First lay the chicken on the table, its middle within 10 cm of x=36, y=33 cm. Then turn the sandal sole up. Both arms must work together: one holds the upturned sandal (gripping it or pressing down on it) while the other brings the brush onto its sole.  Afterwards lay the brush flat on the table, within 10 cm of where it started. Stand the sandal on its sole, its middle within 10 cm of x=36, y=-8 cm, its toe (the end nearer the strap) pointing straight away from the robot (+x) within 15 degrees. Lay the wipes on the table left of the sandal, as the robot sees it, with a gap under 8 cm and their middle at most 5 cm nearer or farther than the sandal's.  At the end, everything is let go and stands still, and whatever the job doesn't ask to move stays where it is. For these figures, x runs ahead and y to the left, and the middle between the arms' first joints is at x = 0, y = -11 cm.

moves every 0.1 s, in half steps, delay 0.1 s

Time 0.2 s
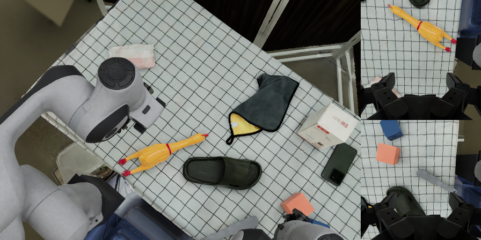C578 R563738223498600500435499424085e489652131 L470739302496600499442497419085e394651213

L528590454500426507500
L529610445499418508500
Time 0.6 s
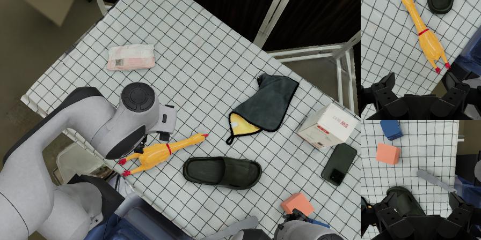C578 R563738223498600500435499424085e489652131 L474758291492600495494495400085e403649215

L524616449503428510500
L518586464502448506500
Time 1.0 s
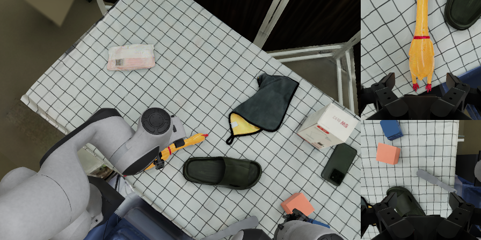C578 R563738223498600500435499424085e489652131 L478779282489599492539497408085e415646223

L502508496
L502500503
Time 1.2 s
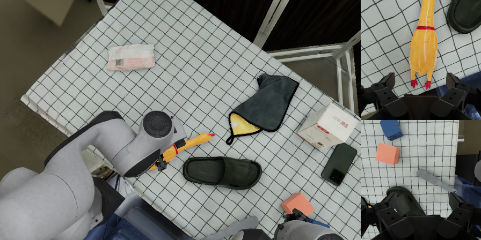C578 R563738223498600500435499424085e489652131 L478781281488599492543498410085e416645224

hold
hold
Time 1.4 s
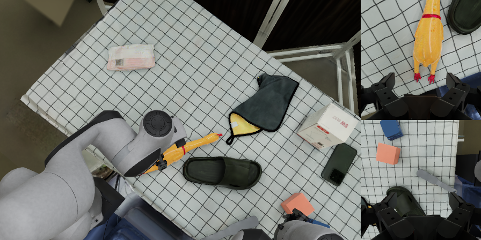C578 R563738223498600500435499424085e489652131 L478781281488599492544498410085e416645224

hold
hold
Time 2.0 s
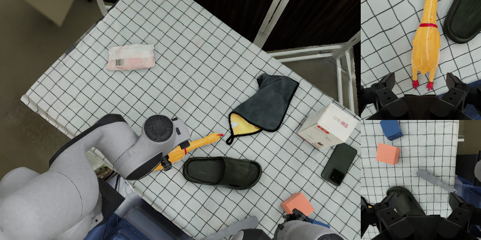C578 R563738223498600500435499424085e489652131 L484784281495600496543499410085e419645228

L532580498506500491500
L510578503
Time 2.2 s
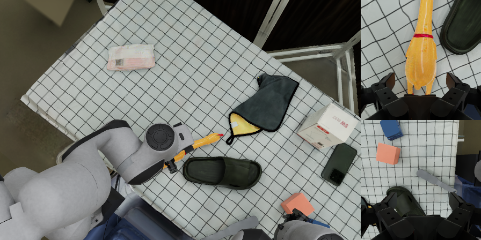C578 R563738223498600500435499424085e489652131 L489792280500600499543500410085e426645236

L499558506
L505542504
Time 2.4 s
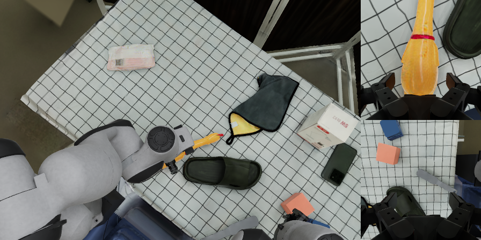C578 R563738223498600500435499424085e489652131 L489800280500600499543499410085e432646246

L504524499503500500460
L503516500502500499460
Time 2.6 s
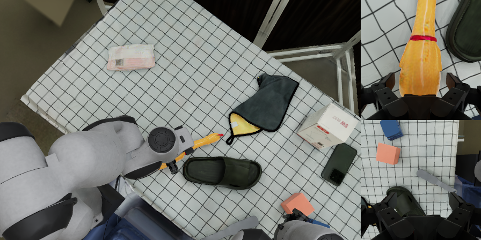C578 R563738223498600500435499424085e489652131 L490803280500600499543499410083e435647252

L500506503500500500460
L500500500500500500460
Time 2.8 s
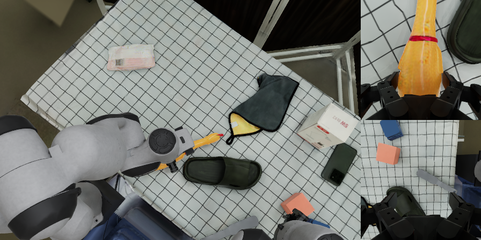C578 R563738223498600500435499424085e489652131 L490805281500600500543500410067e435648255

L500498500500500500460
L502500499500500500460
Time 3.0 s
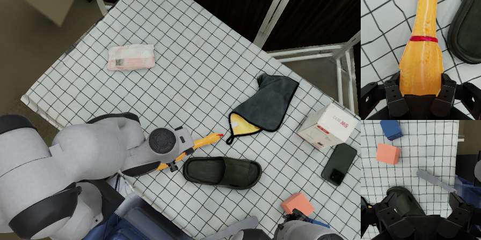C578 R563738223498600500435499424085e489652131 L490805281500600500543500410058e436648255

L502500499500500500460
R497506500500496503471 L502476499500500500460
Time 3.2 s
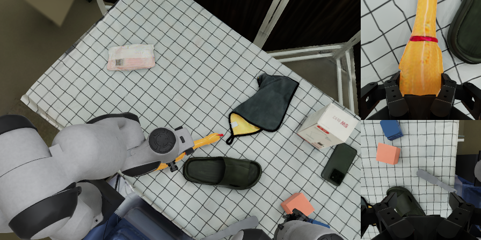C578 R563738223498600500435499424085e489652131 L490805281500600500543500410058e435648255

R494512499500490503471 L502452499
R492522499499484506474 L497414502
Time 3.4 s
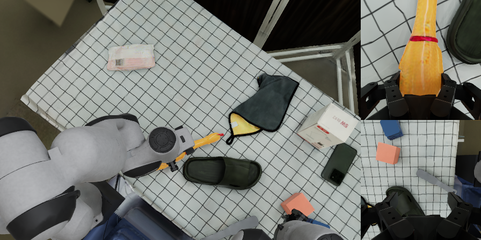C578 R563738223498600500437498422077e490652131 L490802281500600499543499410058e434647251

R490526500499480508483 L492398503501498502490
R488534497499474511492 L479412526500484500490
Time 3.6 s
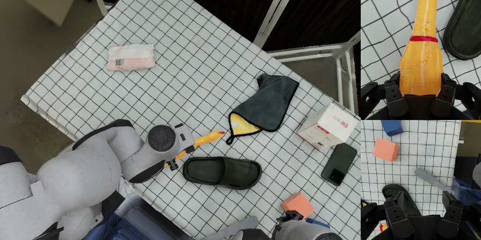C578 R562741222496600499442497418060e491652131 L490793281500600500543500410058e428645237

R486538498499470511500 L463436551500474500490
R480548497498464514500 L444474581497464500490
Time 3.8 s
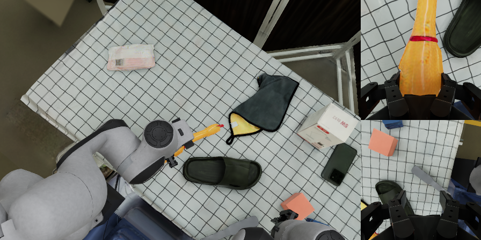C578 R560744222492600498451494413056e493651132 L487784285500600501550500413058e421645227

R479554499499460516500 L435488593498456501490
R479560499502460519500 L423498594500454500490
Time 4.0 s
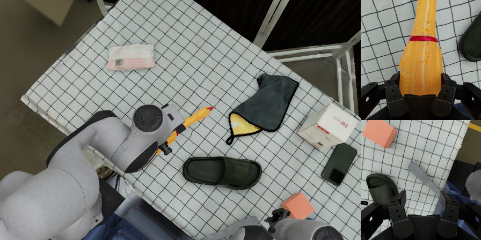C578 R558749221487599495465491407056e497650133 L481782293500600500563500422058e421645226

R479560496502460519500 L421500588500456500490
R478560494505460519500 L414504578500458500490
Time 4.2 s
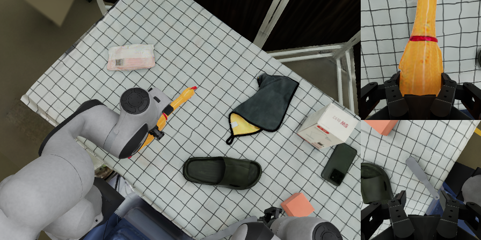C578 R556756221481598493480489403056e501648136 L473781303501600500575499434058e422645228

R479560499505462519500 L410508574501458502490
R480560497506464518500 L403512564501458502490
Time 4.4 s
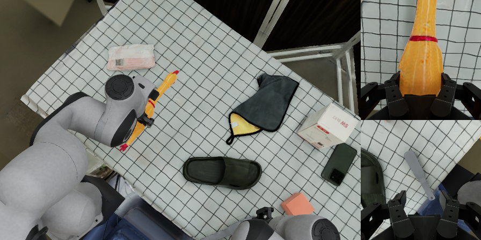C578 R553762220476597491496490401056e505647139 L463782311501600500585499448058e423645231

R480560497505464516500 L398516558500458500490
R482554499507468515500 L395520550500456500490
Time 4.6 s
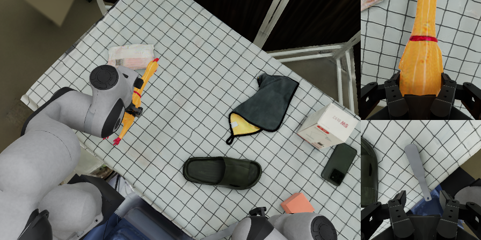C578 R551768219471595489511492401056e509646143 L453783318500600500593500462058e423644235

R483550498507472515500 L392524547500454500490
R489540499505478514500 L399528539501456502490
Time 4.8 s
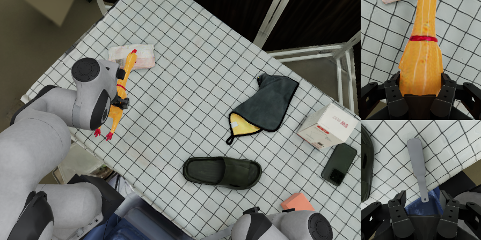C578 R549774219467594487523495403056e513645147 L441785323501600500598499479058e422644239

R492534499504482512500 L402528537501458502490
R494522502503486508500 L428522528501468502490
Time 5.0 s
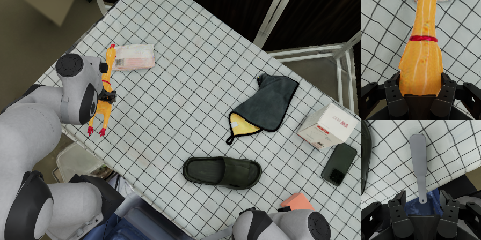C578 R548778218464592486530498405056e516644151 L431788326500600500600500496058e421644245

R494516502504490505500 L450514520500478500490
R497508502 L482506509500490500490
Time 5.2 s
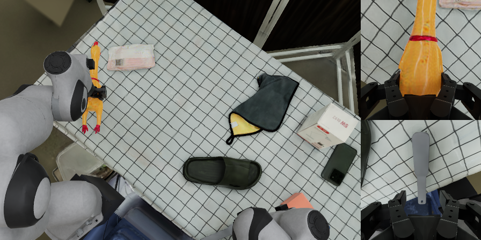C578 R547780218463592486535500406056e517644154 L423790329500600500600500507058e420644249

R498504501 L496502501
L503500500
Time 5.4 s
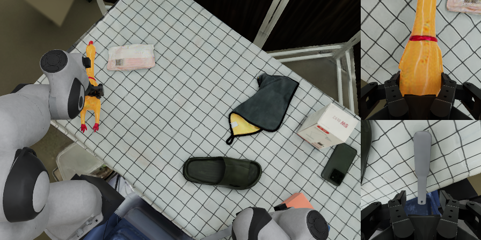C578 R547780218462591486536500407056e517644154 L422791330500600500600500509058e419645251

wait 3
R493520498 L500514500
R484540495 L498528501
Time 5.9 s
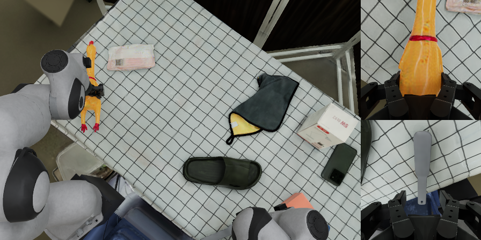C578 R547781218462591486536501407056e518644155 L422791330500600500600500509058e419645251

R471570489 L498544501
R466582488 L498548504
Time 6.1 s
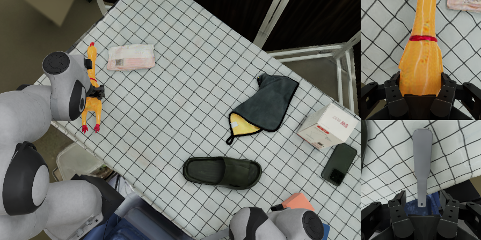C578 R545786217462591486536500407056e519644158 L422794329500600500600500509058e418645255

R471572492 L500538503
R476558495 L500530503
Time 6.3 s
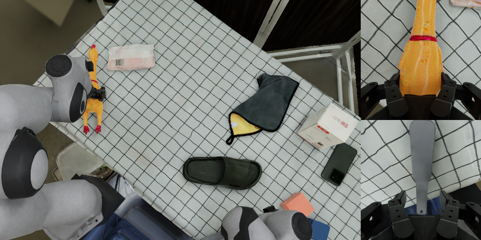C578 R541794216462591485536500407056e521644165 L422799329500600500600500509058e417646260

R484538499 L497520502
R486532495 L497518502
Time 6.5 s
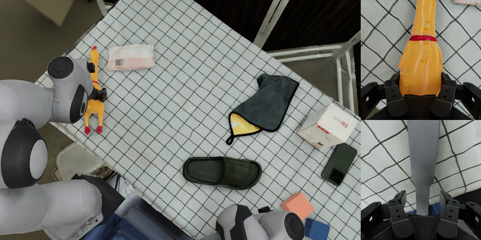C578 R539800216462591486536500407056e522645171 L422802329500600500600500509058e416647264

R490520497500502500460 L498514501500500500527
R492512499500502500460 L498512501500500500527
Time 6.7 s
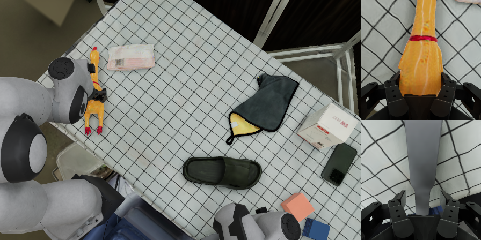C578 R538803215462591486536500407054e523646175 L422803330500600500600500509058e416648266

R496504501500500500460 L498506501500500500527
R497502500500500500460 L500504503500500500520
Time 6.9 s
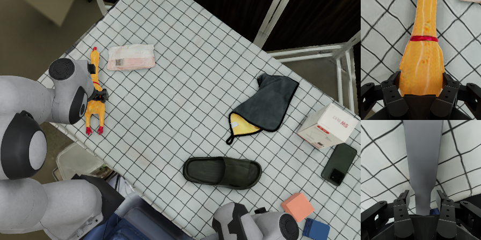C578 R537804215462591486535500406039e523646176 L422804330500600500600500509069e415648267

R500500500500500500466 L501500502500500500512
R500500500500500500474
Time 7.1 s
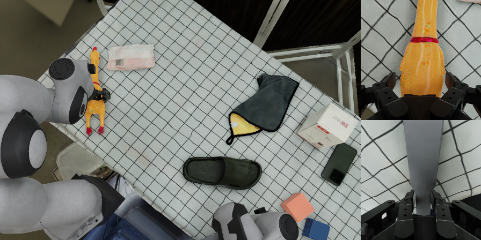C578 R537804215462591486535500406026e523646176 L422804330500600500600500509083e415649268

R500500500500500500474
R500500500500500500475
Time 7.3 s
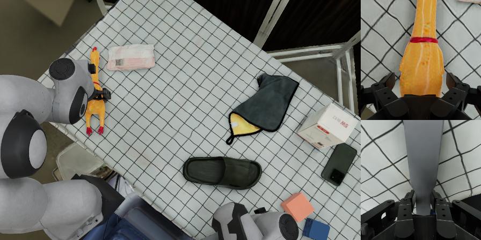C578 R537804215462591486535500406026e523646176 L422804330500600500600500509085e415649267

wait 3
R500484500 L500476500
R500468500 L500452500
R497438500 L505414496500502500500
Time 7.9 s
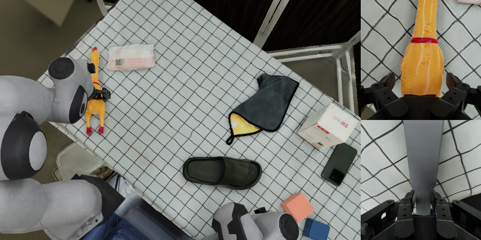C578 R537802215462591486535500406026e522646174 L422802330500600500600500509085e416648264

R498420497 L513398490498506501500
R500408497 L549418478497520500500
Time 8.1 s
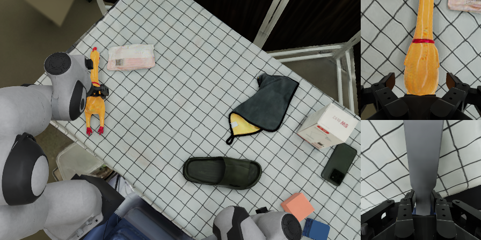C578 R537796215462591486535500406026e520645165 L422793330500600500600500508085e419645254

R502404499 L580446469496532498500
R505404504498502501490 L608476460495540496500
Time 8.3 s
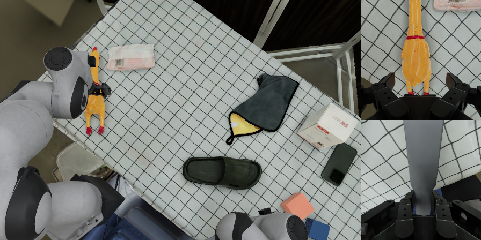C578 R537786216462591487535501406026e516644153 L428784328500600499600500498085e421644242

R509404508498506501490 L610480459495544496500
R515408516498508501490 L610482453495546496460
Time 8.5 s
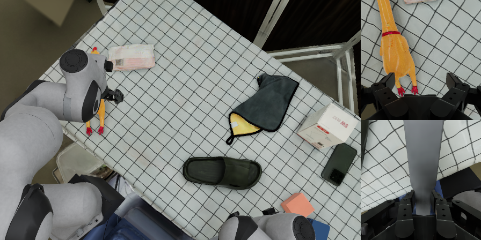C578 R538776216461591487534501406026e513645144 L440782324501600497598499482085e422644238

R516410521500510500490 L608484447496544495460
R519412525501512502490 L603488437496542495460
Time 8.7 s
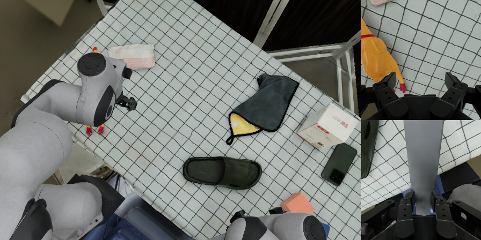C578 R540767219461591488531501405026e510647139 L452780319501600495594497465077e422644235

R519410525500514503490 L598488430496542495468
R521412527500514503490 L594490425496544495477
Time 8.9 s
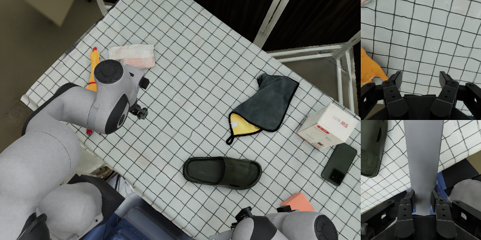C578 R542758221460591491526502403026e509647136 L463779312502600494587495451058e422644232

R522412531500514503490 L594492425496544495486
R522412529501514504490 L594494423496544495500
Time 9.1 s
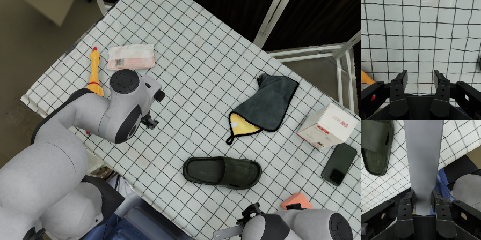C578 R544748225459591493521502402026e508647136 L473778304502600492577493437042e421645230

R523410527501514504490 L594498423496544495500
R523412530501514504490 L590504421495546494500
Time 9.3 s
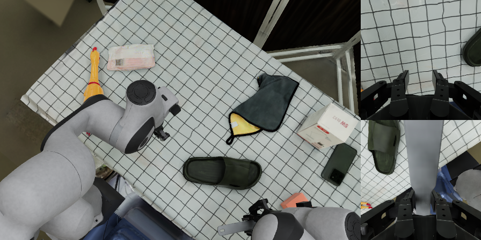C578 R547739228457590496515503401026e508647136 L483778296502600491565491424040e421645229

R523412530500514503490 L589506419495546494500
R521422527500514503490 L592508422497546492500
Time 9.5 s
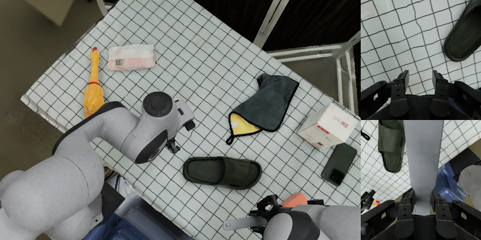C578 R549730231456590499510504401026e509647137 L493778287502599488550489414040e422645231

R520428523500512503490 L594508423498546491500
R512452516500508503490 L599514429496546491500
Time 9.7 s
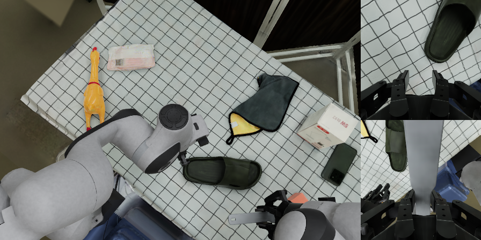C578 R552722234456590502505504400026e509647139 L502779278503599487534487407040e424645233

R509466511500506503490 L600514433496546491500
R502486503 L599516442497544492500
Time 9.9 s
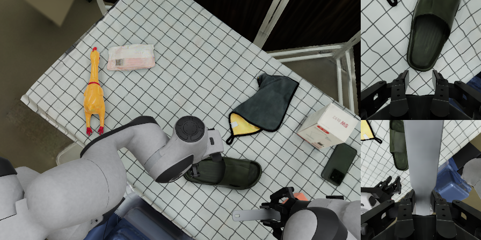C578 R553717236455589503502505400026e510646140 L513780270504599485516485403040e429645238

R502494499 L595514443498542491500
L571510458498530494500
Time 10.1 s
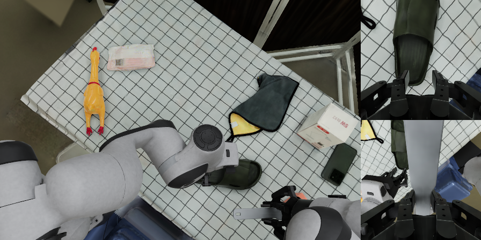C578 R553716237455589503502505400026e510646140 L523781264504598483499483401040e434646244

L549508472499520496500
L520504493500510497500
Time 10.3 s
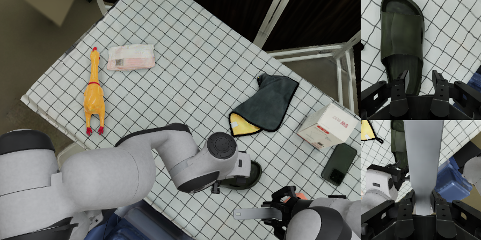C578 R553716237455589503502505400026e510646140 L530783259504598482489482402040e439648248

L506500498
hold
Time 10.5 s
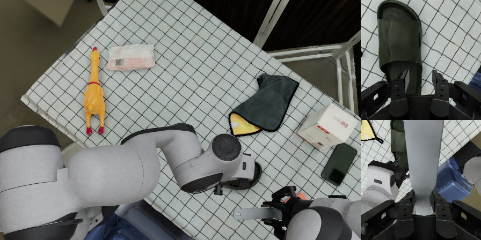C578 R553716237455589503501505400026e510646140 L532783259505598482486482403040e440648249

hold
hold
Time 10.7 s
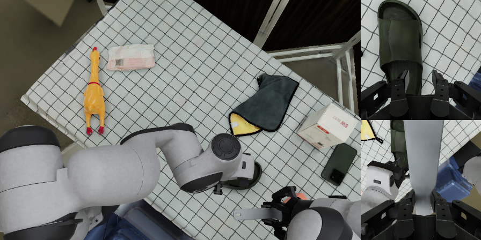C578 R553716236455589503501505400026e510646140 L532783259505598482486482403040e440648249

hold
L494524495
L491550492
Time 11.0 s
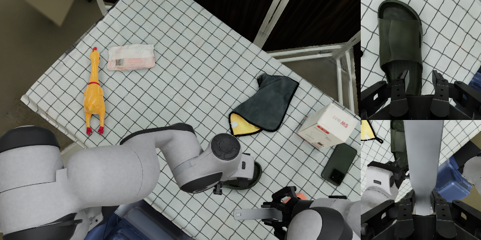C578 R553716236455589503501504400026e510646140 L531783259505598482486482403040e440648250

L496576488
L506582488
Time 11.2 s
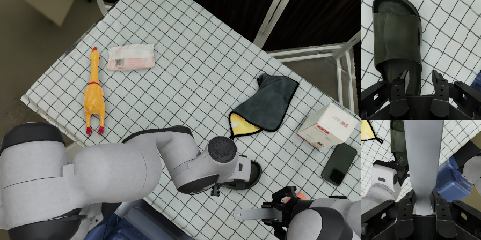C578 R553716236455589503501504400026e510646140 L530789257505598481486482403040e443650253

L508562491
L505544494
